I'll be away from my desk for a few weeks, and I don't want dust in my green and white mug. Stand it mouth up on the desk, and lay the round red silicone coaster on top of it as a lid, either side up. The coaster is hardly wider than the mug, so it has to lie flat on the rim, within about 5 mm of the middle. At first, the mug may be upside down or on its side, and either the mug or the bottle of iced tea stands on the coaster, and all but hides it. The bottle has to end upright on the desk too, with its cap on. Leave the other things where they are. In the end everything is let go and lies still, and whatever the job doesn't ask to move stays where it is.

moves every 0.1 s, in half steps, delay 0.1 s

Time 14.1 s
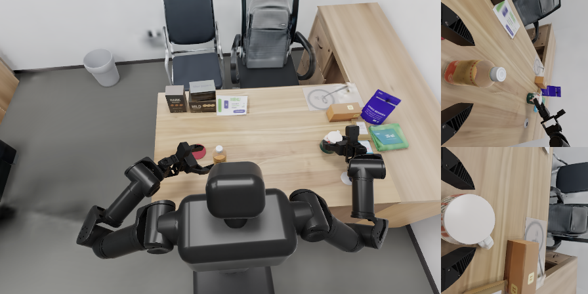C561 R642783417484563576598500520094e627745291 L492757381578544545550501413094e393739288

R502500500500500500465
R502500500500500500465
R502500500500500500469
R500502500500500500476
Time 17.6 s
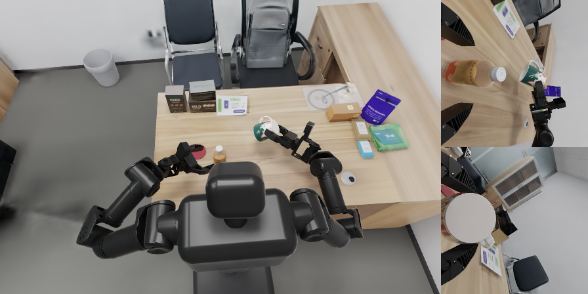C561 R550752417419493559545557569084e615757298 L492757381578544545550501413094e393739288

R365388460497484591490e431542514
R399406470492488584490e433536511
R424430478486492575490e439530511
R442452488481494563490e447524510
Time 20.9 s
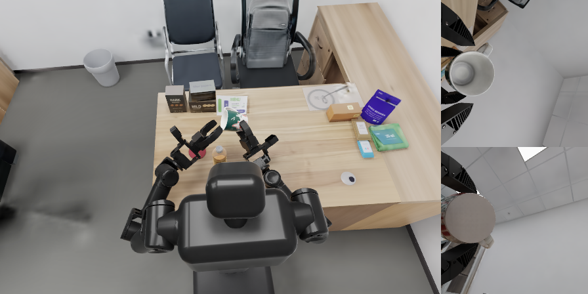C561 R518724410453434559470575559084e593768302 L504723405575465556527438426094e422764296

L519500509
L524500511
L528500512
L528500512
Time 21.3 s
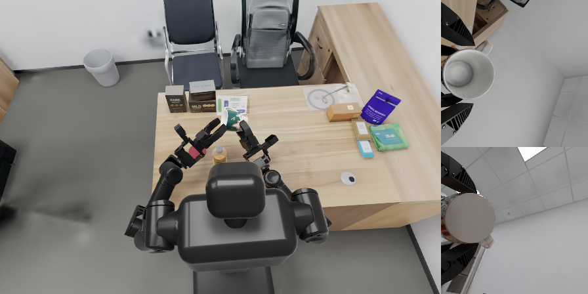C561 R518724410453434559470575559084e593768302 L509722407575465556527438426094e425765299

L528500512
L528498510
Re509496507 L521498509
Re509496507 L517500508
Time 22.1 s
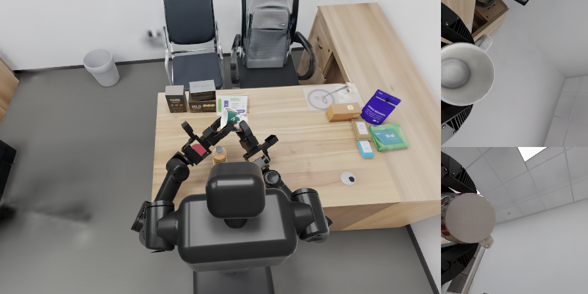C561 R517725410453434559470575559084e594768302 L515722410575465556526438426092e430767303

L500500500500500500470
L500500500500500500473
L500500500500500500472
L500500500500500500472
R502500502500500500514
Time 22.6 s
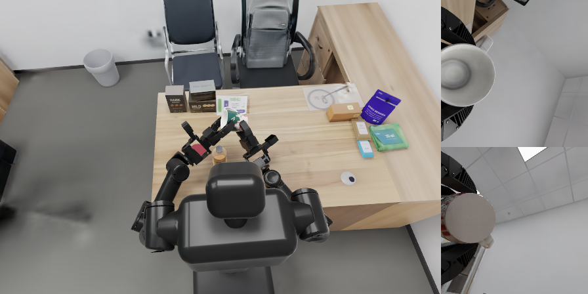C561 R517724410453434559470575559084e594767302 L515722410575465556526438426088e430767303

R502500502500500500511
R500500500500500500509
R500504500500500500505
R500506500 L498496500
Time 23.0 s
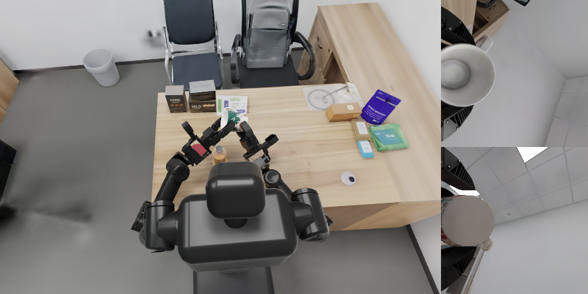C561 R518724410454434559469574560094e594767303 L516723410576466556527438426088e430767303

R498506502 L498496500
R498504502 L498496500
hold
L495490507
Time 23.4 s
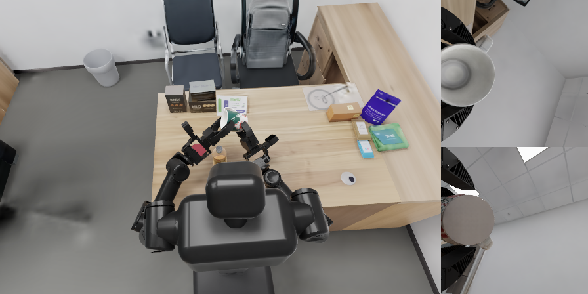C561 R518724410454434559469574559094e594767303 L515723410575466556527438426088e430767304

L492482513
L492484513
L492486515
L490486518
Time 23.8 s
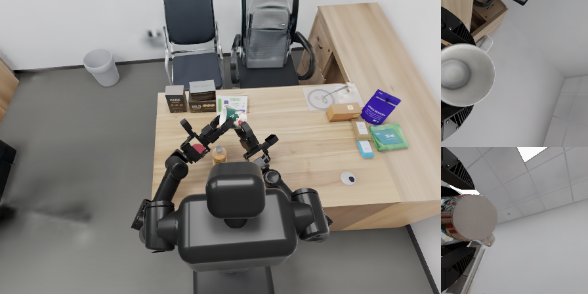C561 R518724410454434559469575559094e594767303 L514720412575465556526438426088e429766306

L487482520
L488484518
L490486516
L492488513
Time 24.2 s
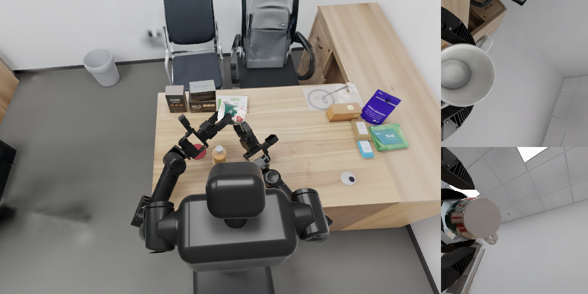C561 R518724410454434559469574559094e594767303 L512716416575465556526438426088e429765309

L492490513
L494490513
L493492511
L493492509
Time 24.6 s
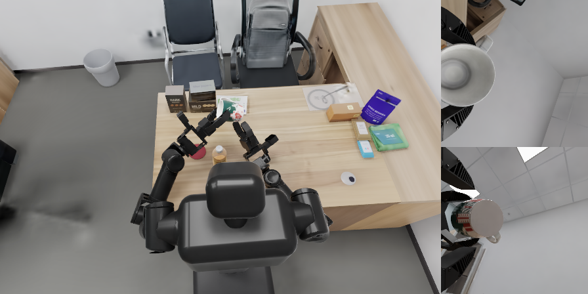C561 R518724410454434559469574559094e594767303 L511714418575465556526438426088e428764312

L495494509
L495494509
L495494507
L495494507
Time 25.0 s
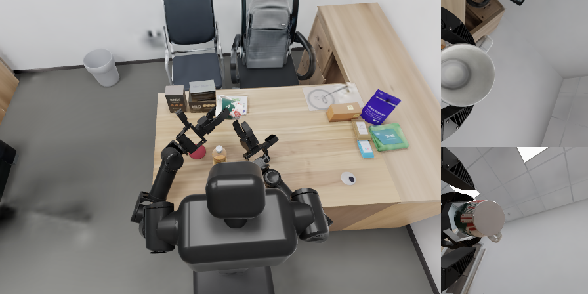C561 R518724410454434559469574559094e594767303 L510713419575465556526438426088e428763313

L495496507
L497498506
L497496506
L497496506
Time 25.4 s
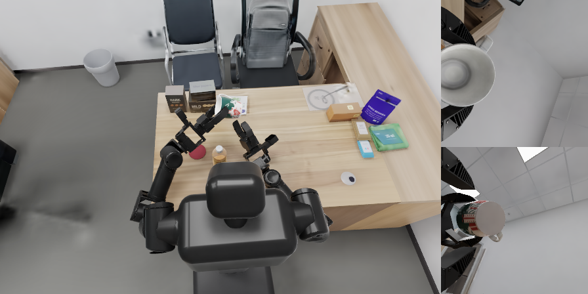C561 R518724410454434559469574559094e594767303 L509712420575465556526438426088e428763314

L495496507
L495496505
L497496505
L497496506
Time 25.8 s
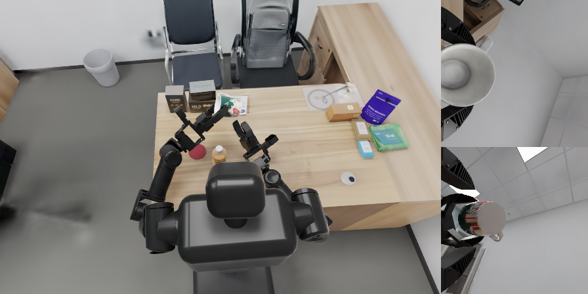C561 R518724410454434559469574559094e594767303 L509711421575465556526438426088e428762315

L497496506
L497496506
L497498505
hold
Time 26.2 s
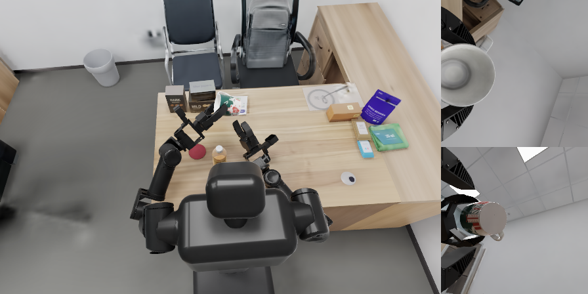C561 R518724410454434559469574559094e595767303 L508710422575465556526438426088e428762316

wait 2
R518512501500500498500e509498493
R563540505e529490480
R620566509498502498500e554480464
R654572507495504497500e565472459
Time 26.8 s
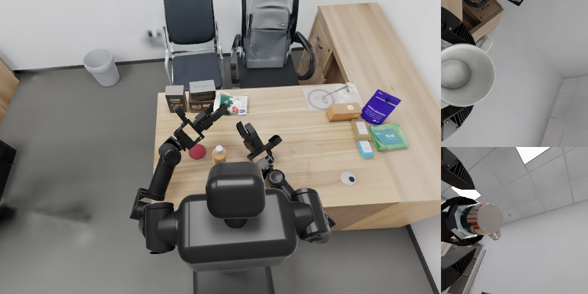C561 R525728410453433558468574559094e598766300 L508710422575465556527438426088e427762316

R651554499e561470461
R611532497500504500500e541478474
R550514499e517490490
R512506500
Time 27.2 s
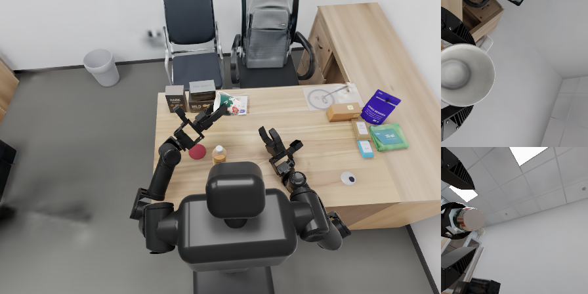C561 R549737410454434559470574560094e608762294 L508710422575465556527438426088e427761316

hold
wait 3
L516514500499504508490e495494509
L553558501501510534490e486480528
L581620503503514566490e473460550
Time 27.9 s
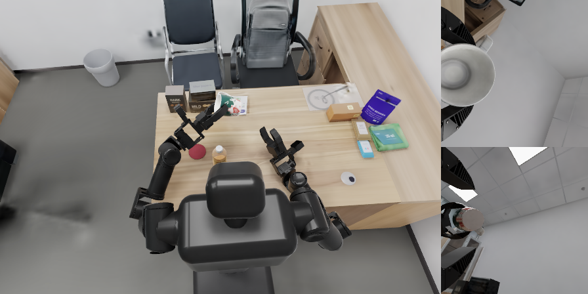C561 R550738410454434559470575559094e608762294 L511713422578470555529440426088e426760318

L568678513503514591490e461440564
L514716530501508607490e455426569
L438720549499498611490e454418563
L377686562500490603490e459420550
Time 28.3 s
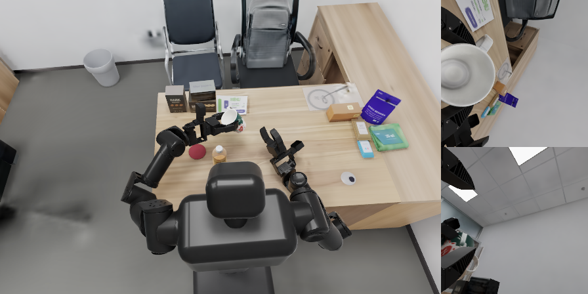C561 R550738410454434559470575559094e608761294 L518751426584526548555468423088e419749329

L357634559502488583490e467434535
L393572541501492552490e479456521
L454526517501496520490e491482509
L492502503
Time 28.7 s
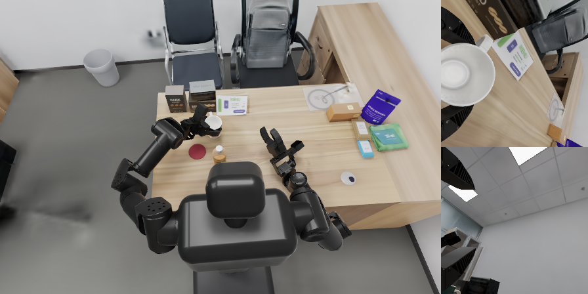C561 R550738410454434559470575559094e608761294 L495774436558562553568499427088e413737336

hold
hold
hold
L500512500
L500524500
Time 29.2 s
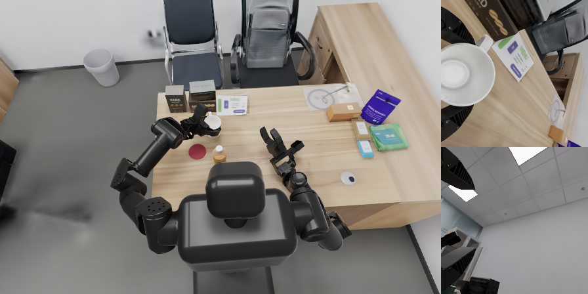C561 R550738410454434559470575559094e608761294 L495775436558562553568499427088e413737336

L498530500
L500528500
L500518500
L502514500
